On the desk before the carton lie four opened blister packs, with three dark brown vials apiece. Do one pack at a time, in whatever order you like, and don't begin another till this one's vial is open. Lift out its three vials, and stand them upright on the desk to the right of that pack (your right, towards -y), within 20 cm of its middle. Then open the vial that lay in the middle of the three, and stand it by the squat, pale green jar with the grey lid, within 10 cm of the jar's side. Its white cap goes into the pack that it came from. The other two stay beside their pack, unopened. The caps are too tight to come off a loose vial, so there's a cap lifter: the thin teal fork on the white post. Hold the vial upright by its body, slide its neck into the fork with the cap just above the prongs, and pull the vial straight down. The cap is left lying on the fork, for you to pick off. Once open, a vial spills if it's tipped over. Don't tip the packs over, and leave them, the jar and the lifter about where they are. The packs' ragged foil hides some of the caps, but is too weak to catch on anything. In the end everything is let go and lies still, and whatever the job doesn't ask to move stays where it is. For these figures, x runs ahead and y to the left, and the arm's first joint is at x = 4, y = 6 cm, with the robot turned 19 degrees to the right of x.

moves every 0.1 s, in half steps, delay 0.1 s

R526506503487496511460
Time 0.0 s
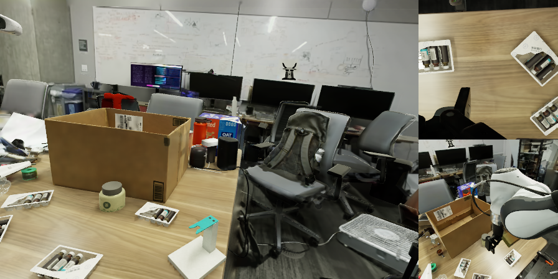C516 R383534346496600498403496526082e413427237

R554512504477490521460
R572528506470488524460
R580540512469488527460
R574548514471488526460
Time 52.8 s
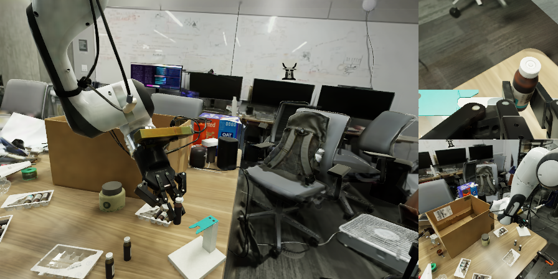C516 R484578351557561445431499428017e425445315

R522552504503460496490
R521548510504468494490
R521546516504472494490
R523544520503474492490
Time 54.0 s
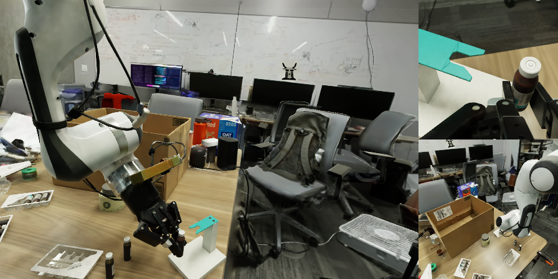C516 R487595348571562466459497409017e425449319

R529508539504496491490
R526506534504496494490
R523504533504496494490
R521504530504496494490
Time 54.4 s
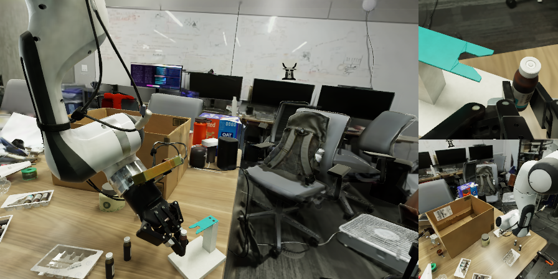C516 R488595349571562467459498409017e425450320

R523502529504496494490
R519504524504496494490
R513504516
R506504508
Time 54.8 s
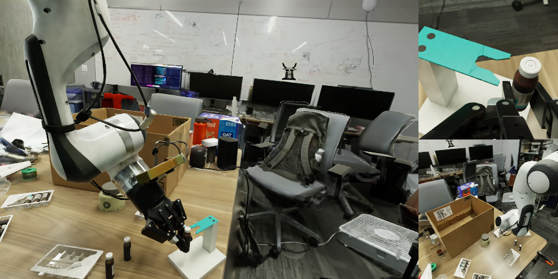C516 R490595352573561469461500408017e425451321

hold
hold
hold
R497496499
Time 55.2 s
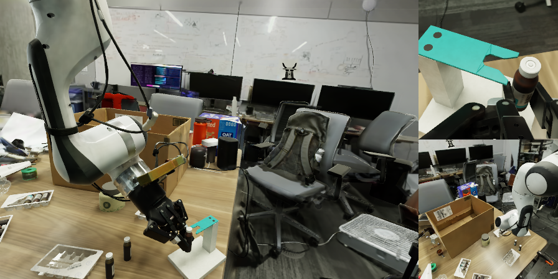C516 R491596353574560469461501408017e425452322

R497496499
R497496499
R497496499
R497496499
R499496498
R499496498
R499496498
R499496498
R498498496
R498498496
R498498496
R498500496
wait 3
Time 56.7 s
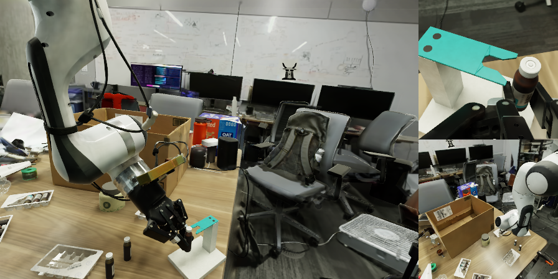C516 R491596353574560469461501408017e425452321

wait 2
R504502504
R509502509
R513504513
R515504513
R517506516
R519508520
R518510518
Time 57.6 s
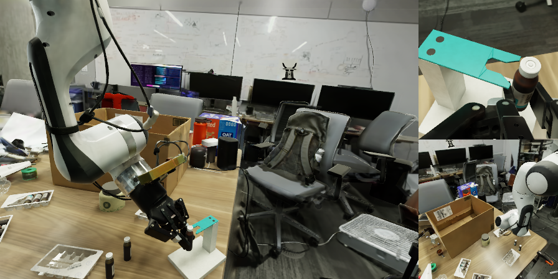C516 R492595353574560470461502408017e425452321

R517510516
R515512513
R514514511
R513514509
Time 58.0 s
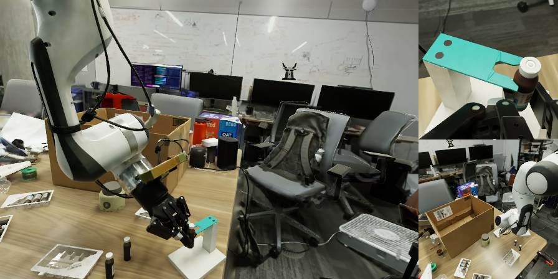C516 R492595355574560470461503408017e425452322

R513516509
R513514507
R508512507
R504508504
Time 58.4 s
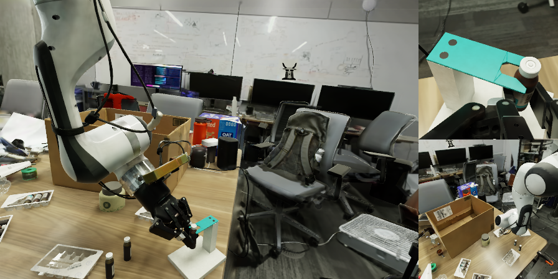C516 R494596355574560470461501408017e425453322

hold
hold
R494498496
R494498496
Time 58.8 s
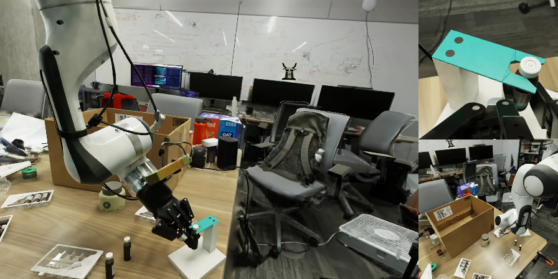C516 R495597356574560470462501408017e426454323

R496498496
R496498496
R497496495
R498496496
R498496496
R496496497
R496496497
R496496497
R498496496
R498496496
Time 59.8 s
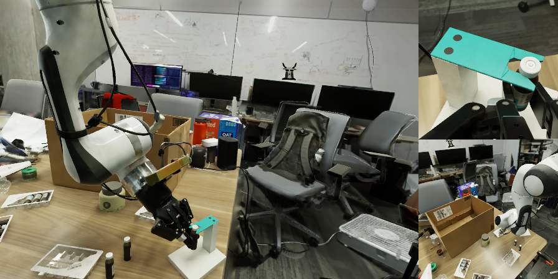C516 R494597356574560470461501408017e426454323

R498496496
R499496498
hold
hold
hold
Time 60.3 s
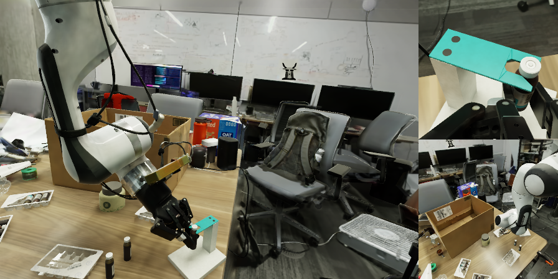C516 R494597356574560469461501408017e426454323

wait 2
R503500501
R504502503
R507502505
R509502509
R512502510
R513502512
R513502512
R511504513
R510506511
R512506510
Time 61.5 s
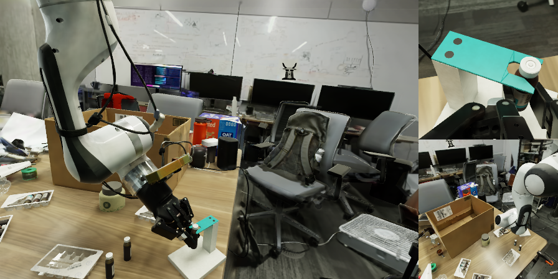C516 R495596356573560469461501408017e426454323

R513510512
R514516515
R514520515
R514526515
R513532513
R511536513
R510538511
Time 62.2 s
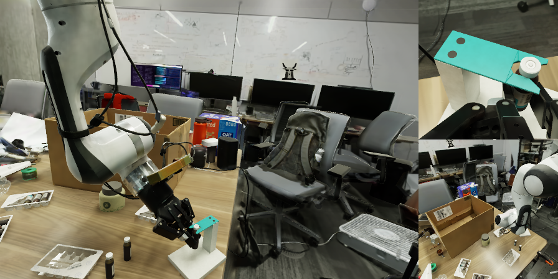C516 R495597356574560469461501408017e426454324

R510542511
R510542511
R510542511
R508542512
R508542512
R508542512
R508542512
R508540512
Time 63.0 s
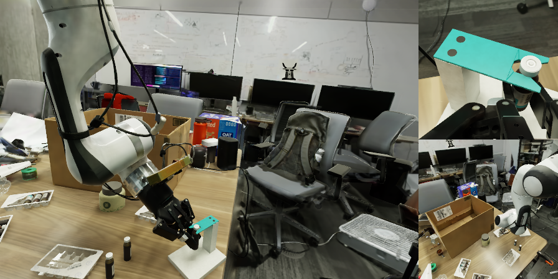C516 R495598356574560469461500408017e427455324

R508538512
R507528510
R506514508
R503502505
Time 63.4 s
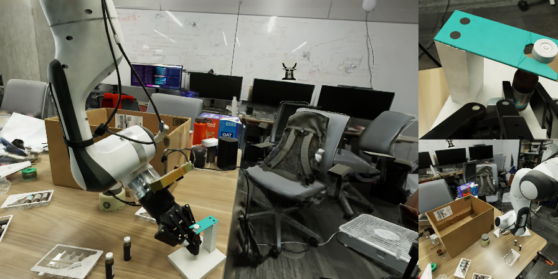C516 R496603357574560469461499408017e427459327

R499494503
R498492501
R499492498
R498492496
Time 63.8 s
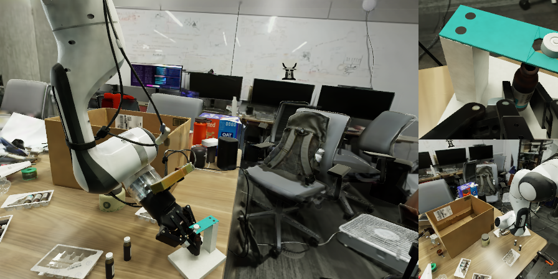C516 R497604358574560469461500408017e427460328

R498492496
R498492496
R498492496
R497494495
R497496495
R498498496
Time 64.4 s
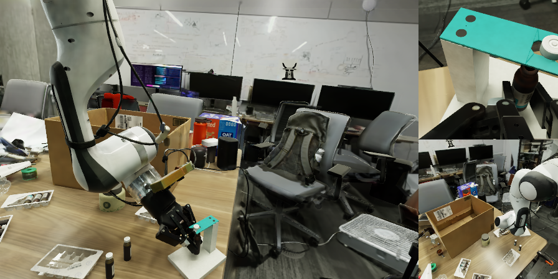C516 R497603358574560469461501408017e427459327

hold
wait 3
R484500486
R466500468
R445490465500496500490
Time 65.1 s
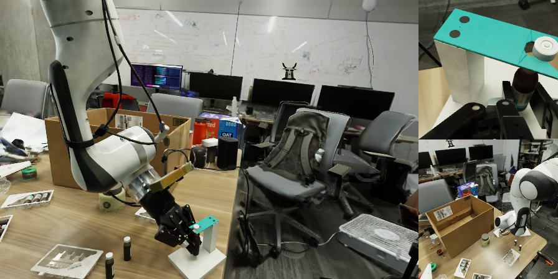C516 R496603357574560469461500408017e427459327

R429478471500494500490
R418468496500490500490
R415462518501488497490
R415458531501488497490
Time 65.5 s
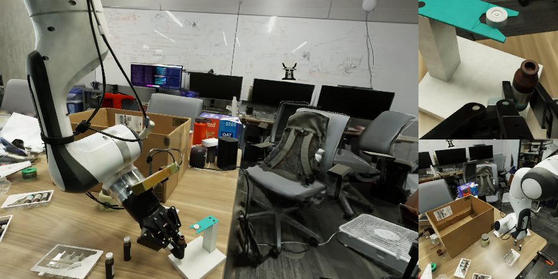C516 R485602354574561472465500406017e423455325

R439464526500492496490
R439472526498494496490
R437478525498494496490
R425482529496494497490
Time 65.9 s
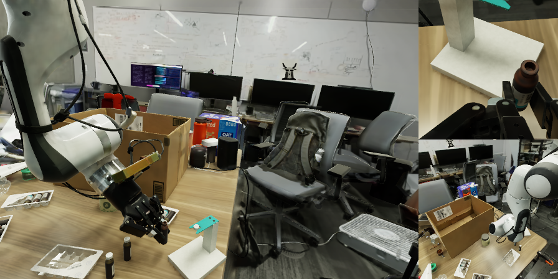C516 R475598360576561479472501404017e418452322

R437484522
R433486527496498497490
R432490534496498497490
R424492540496496497490
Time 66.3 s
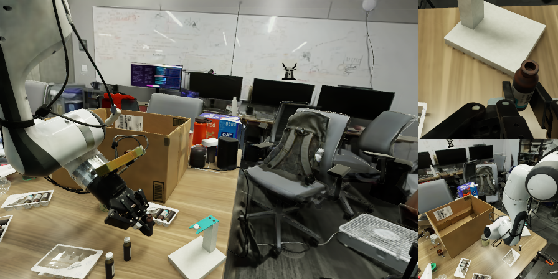C516 R464596364577561483477502403017e414451321

R438494533
R434498533496498496490
R430504535494496496490
R422510541494496496490
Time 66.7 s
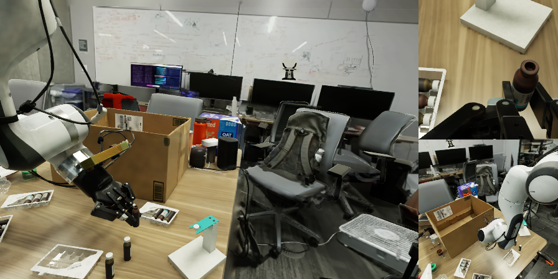C516 R454594370578561487481503402017e410451320

R437512534492498497490
R435518535492496497490
R433524536492494497490
R424526540492494497490
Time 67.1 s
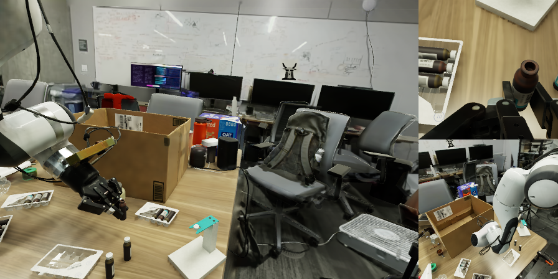C516 R443595375579561491485504401017e406453321

R438524533492496497490
R437532534492494497490
R438540533490494498490
R440542532489492496490
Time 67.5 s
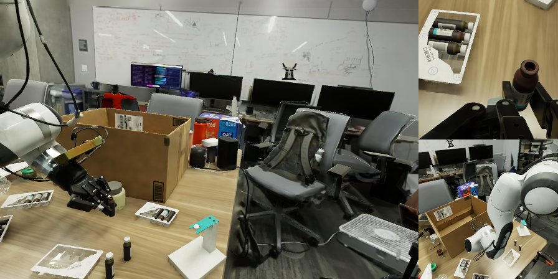C516 R433597380579561496491505401017e402456323

R444542530489494496490
R459534521491496496490
R477538512492500497490
R491540504492502497490
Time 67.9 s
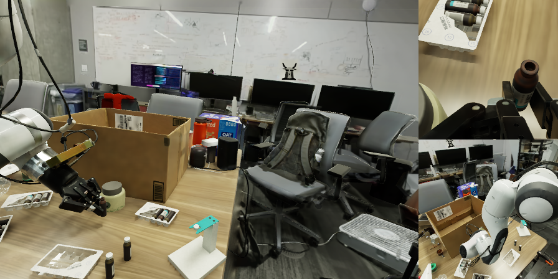C516 R425601384579561499496504400017e399460325

R498536501492504497490
R498534501492504497490
R499534503495504498490
R499532503495504498490
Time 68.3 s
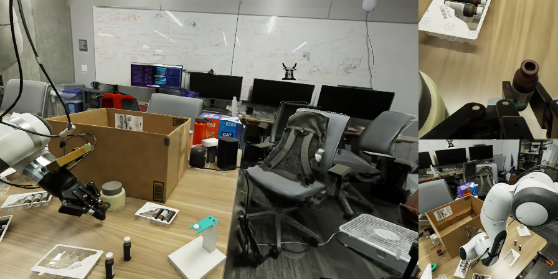C516 R425604385579561499497503400017e398463327

R499530503495504498490
R499530503495504498490
R499530503495504498490
R498530501495504498490
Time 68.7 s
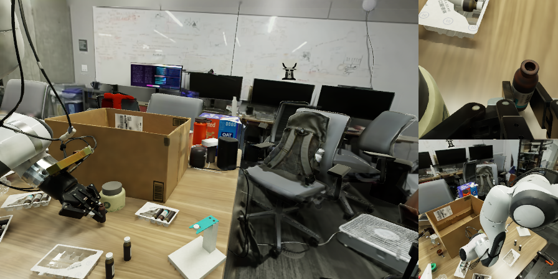C516 R425606385580561499497502400017e397465328

R498530501496504500490
R498526501
R498522501
R499520503
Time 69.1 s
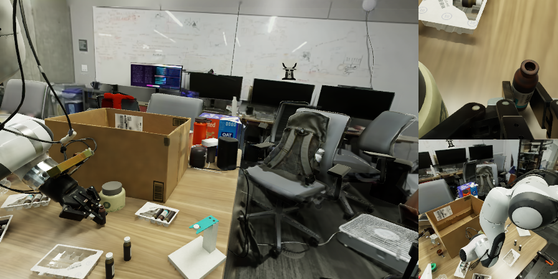C516 R425608385580560498497502400017e397466329

R499520503
R500518500
R500514500
R502506499
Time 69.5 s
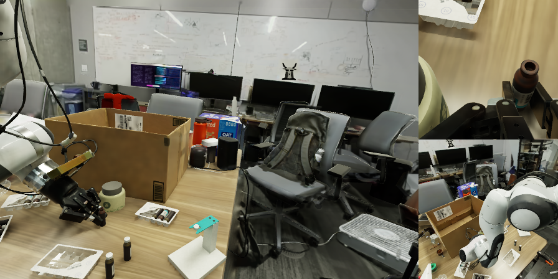C516 R425610385580560497495502400017e397468329

R501506497
R500506496
R500506496
R500506496
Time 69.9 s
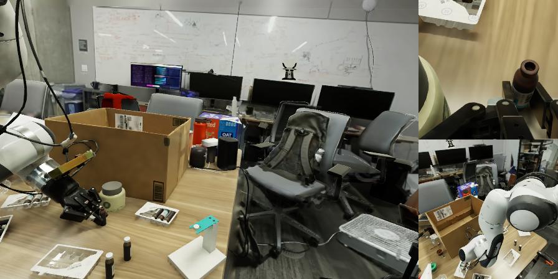C516 R425610385580560496495501400017e397468330

R500506496
R500506496
R500504496499500498515
R499502498499500498515
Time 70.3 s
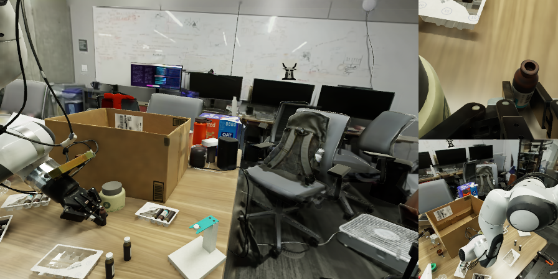C516 R425610385580560496495501400017e397469330

R499500498500500500515
R498496501500500500509
R479474504
R461456506
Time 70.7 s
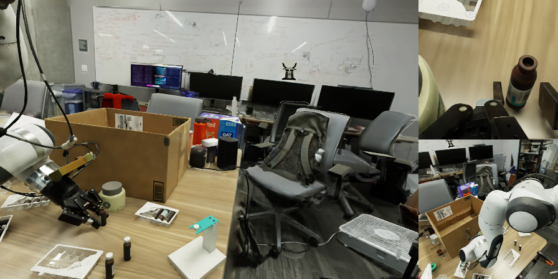C516 R425611385580560496494500400032e396469330

R462424504504504503500
R470394497504506504500
R503360487507514510500
R532336475510520515500
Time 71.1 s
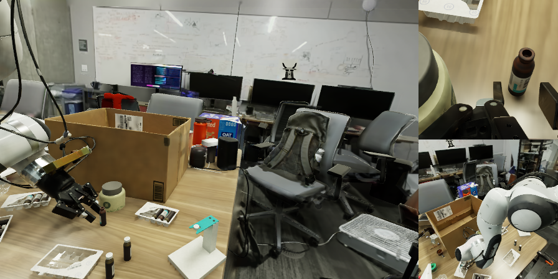C516 R420605387578562494492501400032e397466328

R538368470507516514500
R559368457509518518500
R571372449510520520500
R586372439513524525500
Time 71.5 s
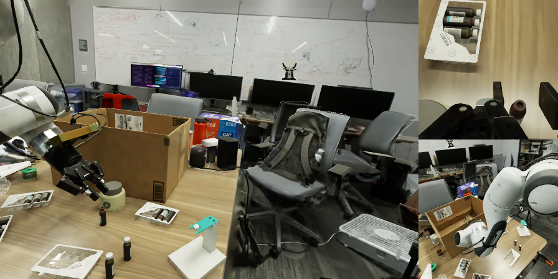C516 R425588386573567489481505402032e403452320

R598370437516526528500
R598386437516524528494
R591406436515520526494
R580424437513518522495
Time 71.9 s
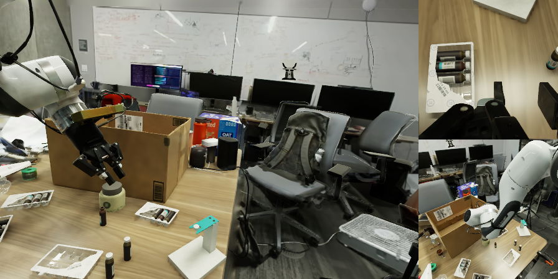C516 R440572381563576483466507406029e413440308

R552448447511512517500
R551458450511512517500
R556464452511514517500
R571462449512516519500
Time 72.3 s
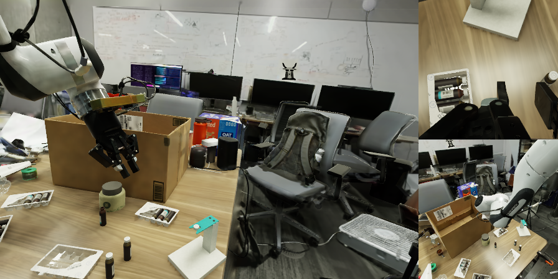C516 R450565376554582482457508410026e419433298

R559466457512512514500
R563472455513512516500
R563480453513514518500
R572484451514518520500
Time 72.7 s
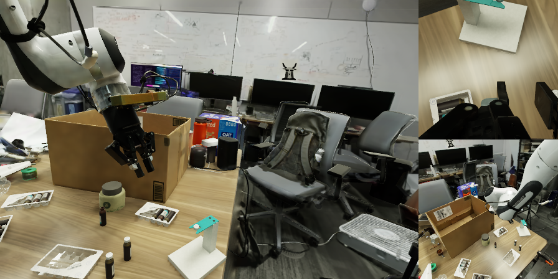C516 R461562372547586481449509414026e423431293

R557486458511514517500
R559494457513514516500
R559502457513516518500
R566510453514518520500
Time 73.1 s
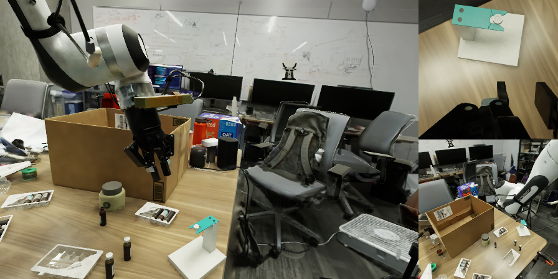C516 R472562368537591481440508420026e427429289

R552506461511514517500
R551518463511514517500
R548532467513516518500
R553544467513518518500
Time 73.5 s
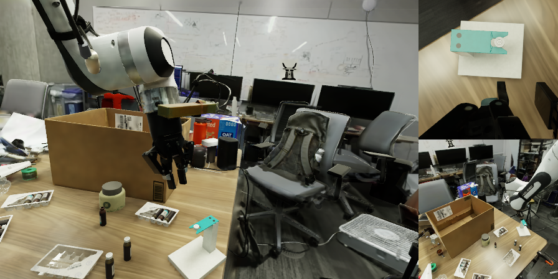C516 R482564363527595483432506427026e430430289

R546540470510514515500
R537542475509512513500
R523540484508510512500
R517538489507510510500
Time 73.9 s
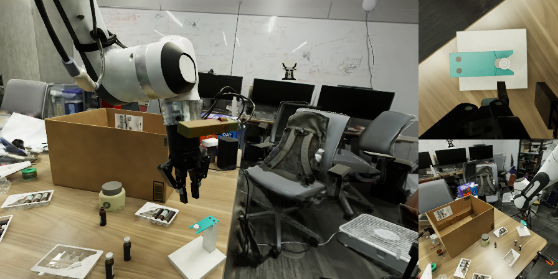C516 R490571359518597485425504434026e434431291

R515534490506508508500
R514526493505506506500
R513520496505504506500
R510516497505504506500
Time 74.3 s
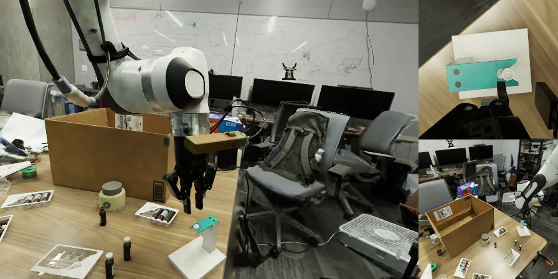C516 R492576357513598487422502438026e436433294

R510514497504504504500
R507514496504502504500
R505514497504502504500
R504508498
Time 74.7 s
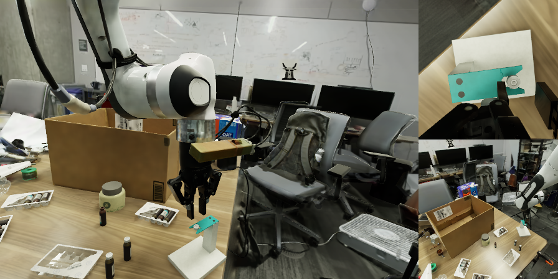C516 R494579357510599488420501440026e438435296

hold
hold
R495496503
R494496501
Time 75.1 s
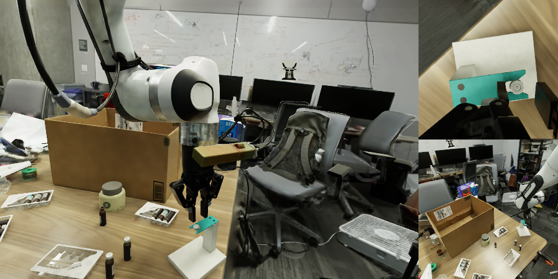C516 R495580357509599488419501441026e439435297

R495496498
R496496497
R496496496
R496496496
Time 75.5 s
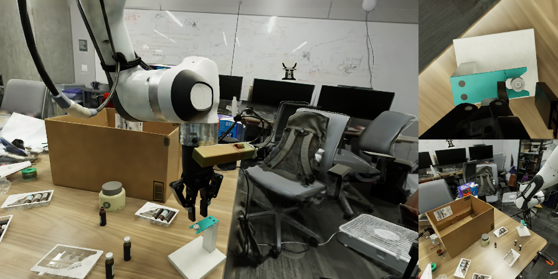C516 R495580357509599489420501440026e439435297

R496496496
R496496496
R496496496
R496496497
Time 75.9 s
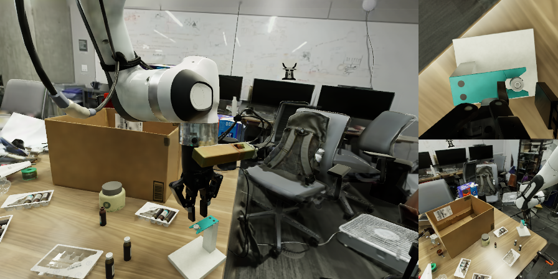C516 R495580357509599489420501440026e439435297

hold
hold
hold
hold
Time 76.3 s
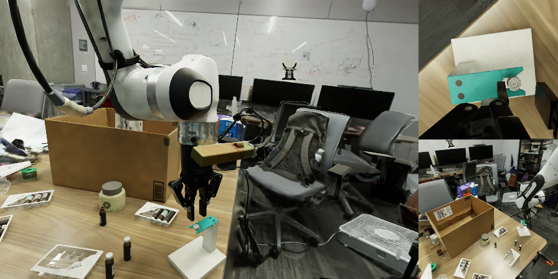C516 R494580357509599489420501440026e439435296

hold
R502514499
R502522499
R503528501
R504528503
R505530502
R506530504
